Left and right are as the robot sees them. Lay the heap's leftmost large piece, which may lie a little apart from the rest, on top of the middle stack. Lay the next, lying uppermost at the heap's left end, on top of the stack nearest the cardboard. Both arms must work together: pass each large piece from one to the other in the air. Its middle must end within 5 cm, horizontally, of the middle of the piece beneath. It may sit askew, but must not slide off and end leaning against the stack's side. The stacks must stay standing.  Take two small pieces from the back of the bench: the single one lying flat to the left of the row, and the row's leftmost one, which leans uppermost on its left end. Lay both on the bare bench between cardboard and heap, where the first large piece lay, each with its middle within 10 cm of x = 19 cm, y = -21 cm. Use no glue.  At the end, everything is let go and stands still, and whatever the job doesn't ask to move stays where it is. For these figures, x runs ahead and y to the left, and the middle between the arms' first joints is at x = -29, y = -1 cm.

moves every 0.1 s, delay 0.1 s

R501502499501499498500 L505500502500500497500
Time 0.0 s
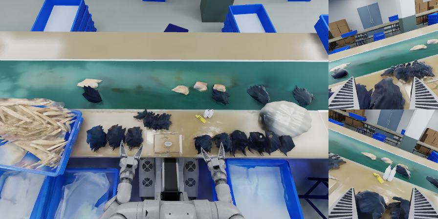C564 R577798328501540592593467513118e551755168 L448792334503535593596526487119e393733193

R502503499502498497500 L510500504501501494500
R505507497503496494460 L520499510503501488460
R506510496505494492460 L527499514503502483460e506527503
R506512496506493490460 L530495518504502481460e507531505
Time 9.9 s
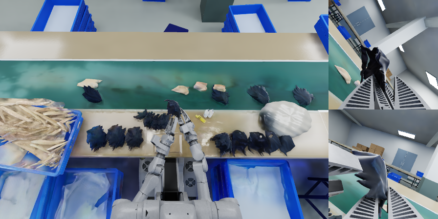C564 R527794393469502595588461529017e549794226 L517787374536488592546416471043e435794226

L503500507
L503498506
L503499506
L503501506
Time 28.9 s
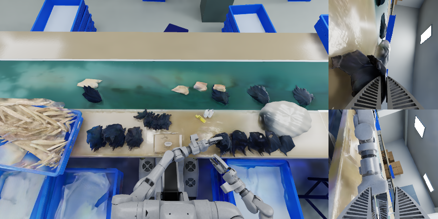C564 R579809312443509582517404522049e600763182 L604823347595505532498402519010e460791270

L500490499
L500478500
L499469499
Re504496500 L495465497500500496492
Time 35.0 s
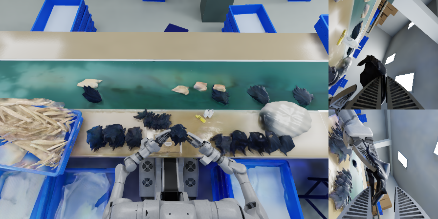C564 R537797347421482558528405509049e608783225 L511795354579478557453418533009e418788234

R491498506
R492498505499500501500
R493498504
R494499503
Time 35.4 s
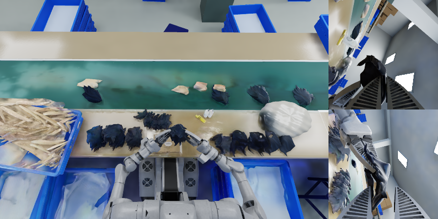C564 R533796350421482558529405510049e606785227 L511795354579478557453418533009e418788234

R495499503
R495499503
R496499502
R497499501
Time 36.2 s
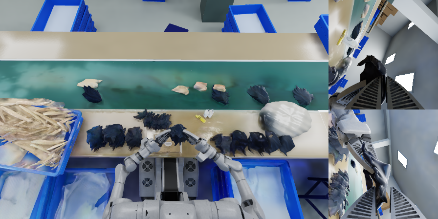C564 R531795351421481558530405510021e605786228 L511795354579478557453418533009e418788234

R500501499500500500489
R500501499500500500490
R499501499500500500490
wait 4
L500500500500500500522
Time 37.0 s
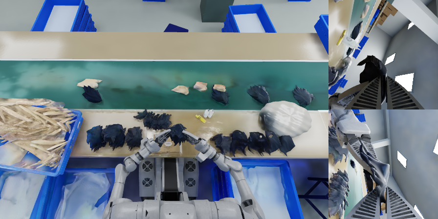C564 R531795351421481558530405510011e605786228 L511795354579478557453418533009e418788234

L500500500500500500522
L500500500500500500517
hold
hold
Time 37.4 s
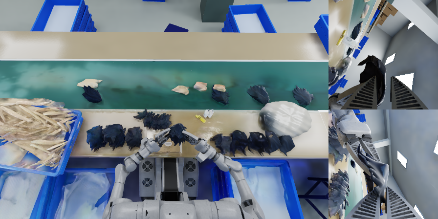C564 R531795351421481558530405510010e605786228 L511795354579478557453418533029e418788234

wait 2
L496501497
L492503494
L483502492500500501500
L477500491500500503500
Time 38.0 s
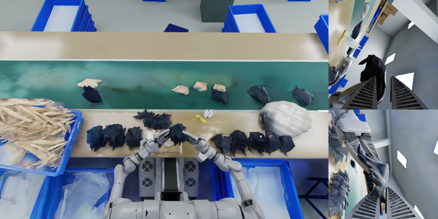C564 R531795351421481558530405510010e605786228 L509796352579478557453418533029e416787233

L476493498500500509500
L476487505499501513500
L475483512499500515500
L475483513499501516500
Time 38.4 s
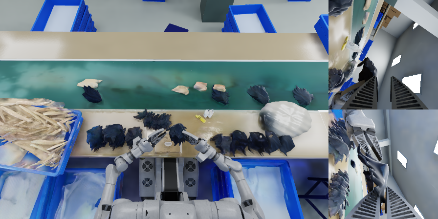C564 R531795351421481558530405510010e605786228 L499791353582488557464413533029e407780231

R499500500 L476482513499501516500
R498500500501500499491 L475482514499500516500
R488501500503500497491 L477483514499501516500
R478503500504499495491 L477485514500502516500
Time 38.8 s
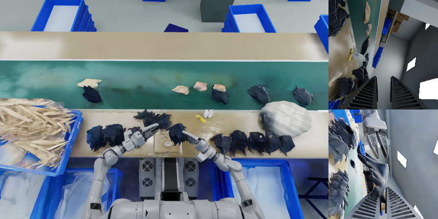C564 R530795351421481558529405509010e604786228 L489783358583507555485407534029e396769233

R469502500505499494491 L480492517503505516500
R466501501507499493491 L483498518504508515500
R464500501508499493491 L485502520506511515540
R464500502508500493491 L485502522507512516540
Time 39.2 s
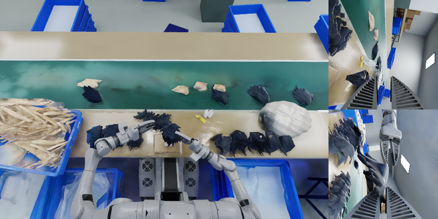C564 R517797351418485555520402502010e600788228 L483783363585523548508406532038e389758245

R464499502507500493491 L484501524508511516540
R465499502507500493491 L483499525509511515526e502480550
R465499502508500493491 L484500525508512515514
R464499502507499493491 L484498526509512515500
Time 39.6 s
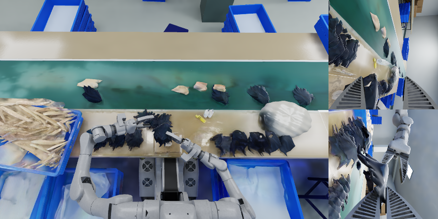C564 R502798351417488554509401493010e595791229 L478789370585539535533408521088e389750264

R465499502507499493491 L485494527509512515500
R465499503508500492491 L487495525508512514500e510459549
R465499503508500492491 L487495526509512514500e506430544
R465498503508500493491 L481489529510511514500
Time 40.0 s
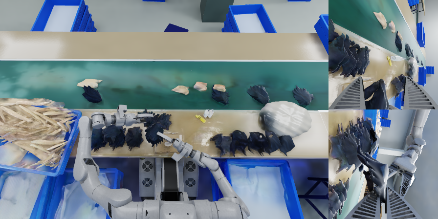C564 R487800351415493552498401483010e589794231 L475795376581554522554416506089e394738285

R465498503507500493491 L478488531510512515500e517421539
R465498503507499493491 L477488533511513517500e526431539
R465498503508499493491 L478486535512514518500e532442537
R465499504508500493491 L482484536512515517500e536454534
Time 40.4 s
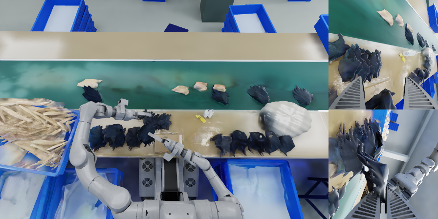C564 R473801351414498550487404474010e582795233 L468800382572567515569428490089e401717298

R465499504507500493491 L488487533511514516500e539464530
R466499504507500494491 L492494529509514515500e540471527
R481498504505500497491 L499490522507508508500
R484501504503500498491 L501494517505507506500
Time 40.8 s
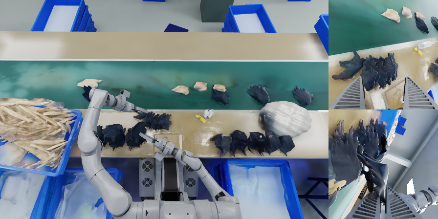C564 R459801352413501550479408466010e575797237 L462799392559580511579447469089e415704309

R481505503502500497491 L494503514504508509500
R480504502 L497500516505508508500
R489501503 L500497510504505504500
R492505502 L497499509503504505500
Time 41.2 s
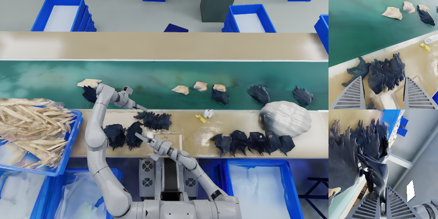C564 R452802352413502550477409464010e571797239 L460800397552585510580456459089e423701313

R493508502 L494502510503505507500e520493507
R493507501 L497501511503506506500e521493507
R494505501 L501496512504505504500
R495504501 L500499508503504503500
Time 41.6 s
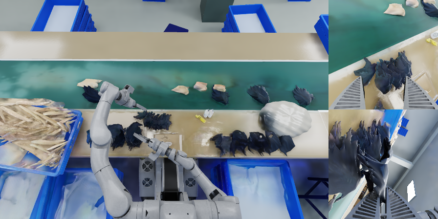C564 R449805353413503550477409464010e569797239 L458802399545589509581464453089e429700316

R497502501 L498500505502503502500
R497503501 L498500505502502502500
R497504501 L497500505502502503500e511496503
R498505501 L497500505502503504500e514496504
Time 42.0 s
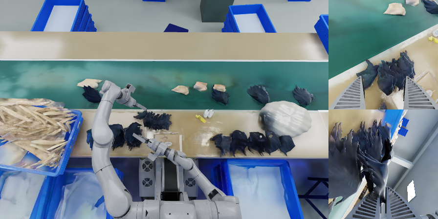C564 R448807353413502550477409464010e568797239 L457803400542590509580468450089e431700316

R498504501 L499493510503503503500
R499502500 L501496506
L500499503
hold
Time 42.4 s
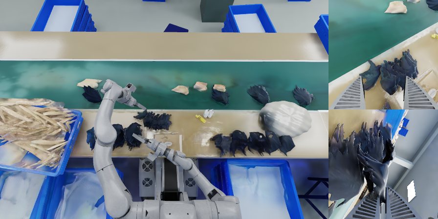C564 R447808353413503550477409464010e567797240 L457802402540591510580471447089e435699317

hold
hold
hold
R499501501501500502491
R499502501500499505491
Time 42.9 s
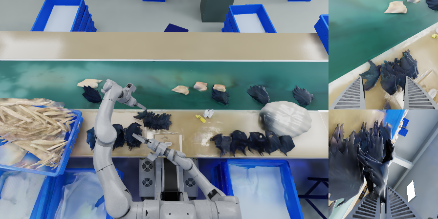C564 R447808353413502550477410464010e567797240 L457802402540591510580471447089e435699317

R498505502498498510491
R497505503498498514491
R498505503498499510491
R499502502498499505491
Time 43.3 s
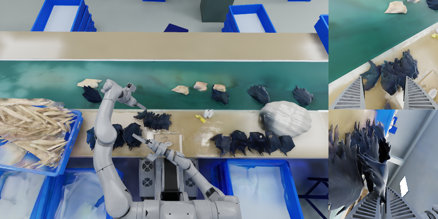C564 R447810353413490548491407464010e564797242 L457802402539591510580471447089e435699317

R499499501499500502535
R499499500500500501535
R499500500500500501527
R500501500499500500506
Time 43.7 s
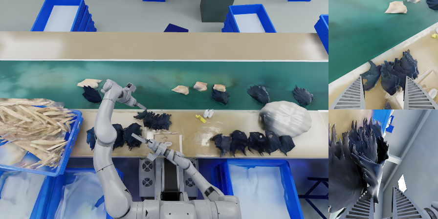C564 R446810353413488547494407465041e563797243 L457802402539591510580471447089e435699317

hold
hold
hold
R505503497 L499503500500503501500
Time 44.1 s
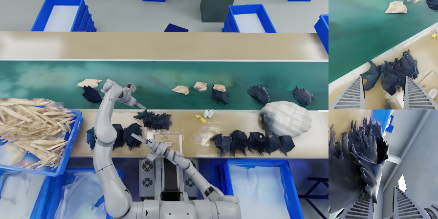C564 R446809353413488547494407465043e563797243 L457802402539591510580472447089e436699317

R509504495 L499505500501506502500
R518505491 L500511499502511505500
R525507487 L500515498502515506500
R529510484500500500513 L502517498502518507500
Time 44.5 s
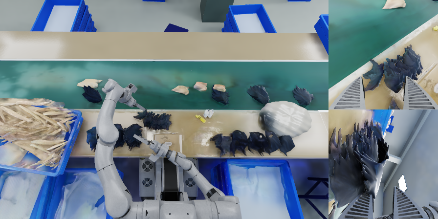C564 R451811351413488548494407465043e567797240 L456805402536593508574477437089e438700318

R529511483499500500513 L500518499503518507500
R530508481498501500507 L501517498503518507500
R530505479497501500500 L500518497503519507500
R529504477495502501500 L501518498502519507500
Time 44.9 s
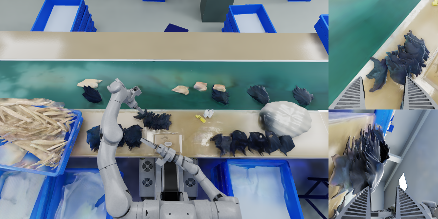C564 R463814345414488549494406466054e575796232 L455812402527596504558487419089e442704319

R529503477494502501500 L501518498502519507500e510506502
R529504477494502500500 L501518498503518507500
R529504477495503500500 L500518499503518508500
R526504477495503500500 L499515500503517507500
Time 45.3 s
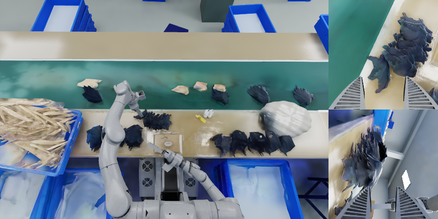C564 R475814336415490552495404473054e583794221 L454820401517599502535495407089e444706320

R524503480495502500500 L501513500502516506500
R519503485496502500500 L501511498501512504500
R514503488497501499500 L501510498502510504500
R512502491497501500500e513492490 L499510499502510504500
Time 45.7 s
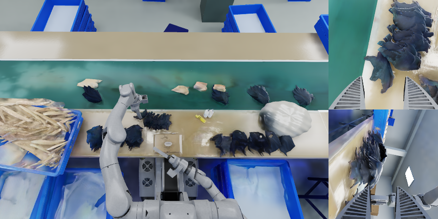C564 R484814329417493555494402479054e589789212 L454825401509600502516501401089e445707320

R511501493 L500506500501509503500e504499500
R509501494499501499500 L500505501501507503500
R507499496 L503502502501505501500
R505500498 L502503501501505501500
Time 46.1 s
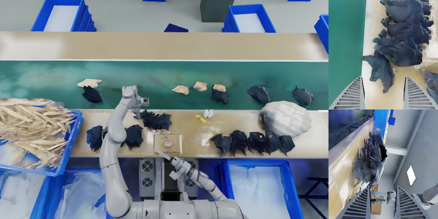C564 R487815326417494556494402482054e593787209 L453828401505600503505503400089e446707320

R504500499499501500500 L499505500501505503500
R504498500 L499505499501506503500
R503499500 L500504500501506502500
R503500501 L500503501501505501500
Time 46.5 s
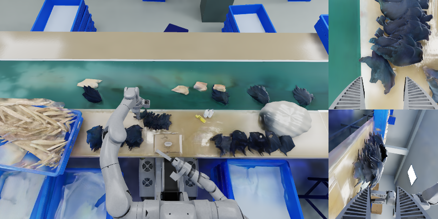C564 R488815325418495557494402483054e593786207 L453830401502600504497504400089e446707320

R502500502 L500502501501503501500
R502499502 L500502500
R501499502
R501499502 L498499501
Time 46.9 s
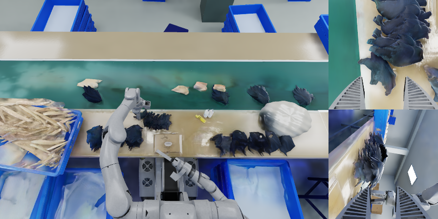C564 R489815325418495557494402483054e594786207 L454832401501600504493504400089e446708320

L498499501
L498499501
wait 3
L499505500
L499510501
L500518500500501500500
L502523500
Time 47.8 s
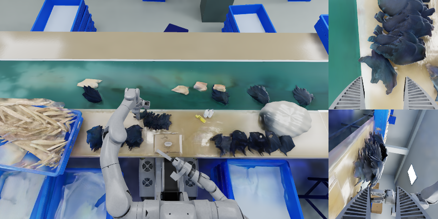C564 R489815325418495557494402483054e594786207 L452834402500600505493505400089e446710320

L503523499
L503522499
L503517499
L503513498
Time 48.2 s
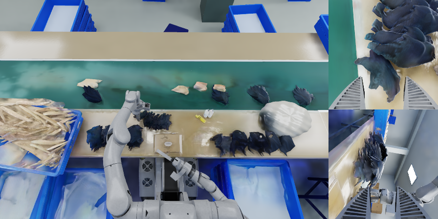C564 R489815325418495557494402483054e594786207 L452841402500600505493505400089e449716321

L503507498499501500495
L503503498499501500495
L503502498500500500492
L502502498500500499492
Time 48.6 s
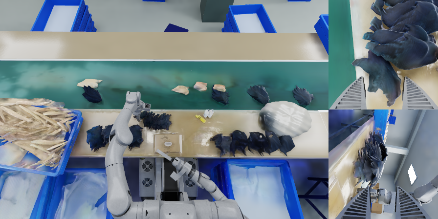C564 R489815325418495557494402483054e594786207 L453844402500600505492505400082e452719321

L500500500500500500492
L501499500500500500492
L503501498499500499492
L501501499500500499492
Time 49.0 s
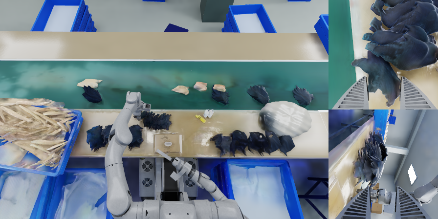C564 R489815326418495557494402483054e594786207 L452843402500600505492505400071e451719321

L502502499500500500495
L502501499500500500495
L499500499500500500506
L495498499
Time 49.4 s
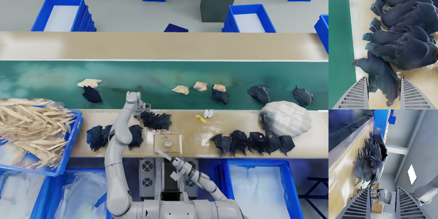C564 R489815326418495557494402483054e594786207 L453843402500600505492505400071e450718321

L492489499
L490481500
L492470502
L495464502
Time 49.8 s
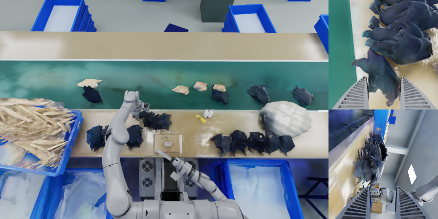C564 R489815326418495557494402483054e594786207 L450839401500600505491505400071e447714321

L498465502
L498470502
L498482502
L499491502
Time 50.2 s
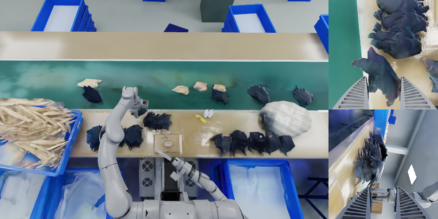C564 R489815326418495557494402483054e594786207 L449828402500600505491505401071e443705320

L500497500
L500498500
hold
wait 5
L504499499
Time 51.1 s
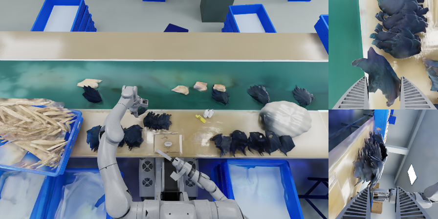C564 R489815326418495557494402483054e594786207 L449826402500600505492505400071e443704320

L509497497
L521494495
L529492494
L534492493
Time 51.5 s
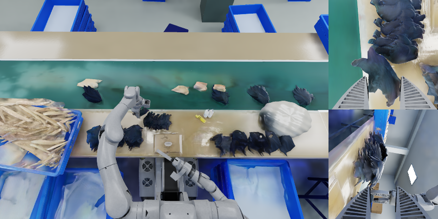C564 R489815326418495557494402483054e594786207 L455825400500600505493505400071e444702319

L535493492
L535497491501502500500
L536500491
L536502490501503499500
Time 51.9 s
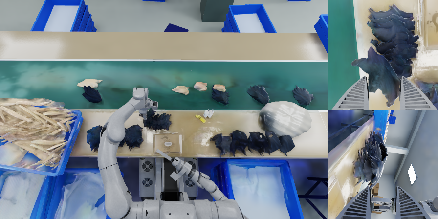C564 R489815326418495557494402483054e594786207 L468824396500600505492505400071e446697319

L536503490501503499500
L535503489501503500500
L536504490
L536504490501503499500
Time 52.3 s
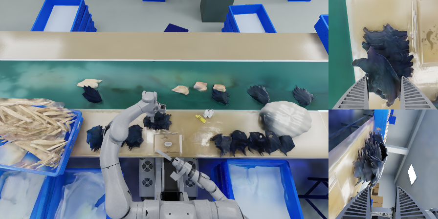C564 R489815326418495557494402483054e594786207 L482825391501600506489506401071e450696319

L536505488501503499500e509504501
L536506487
L534508488501503500500
L535507488501503500500
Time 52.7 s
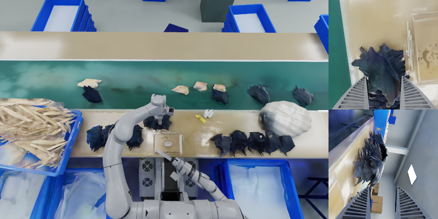C564 R489815326418495557494402483054e594786207 L496826387502600508486508401071e455696319

L536506487500503500500
L536506488500503500500
L536506489501503499500e515510501
L536506488e514511500
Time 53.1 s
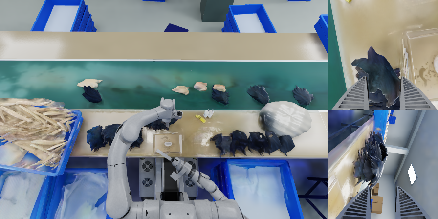C564 R489815326418495557494402483054e594786207 L510827382503600508482509402071e462698318

L533508487501502500500
L535508489501503500500
L536506490501503500500
L536506489501503500500
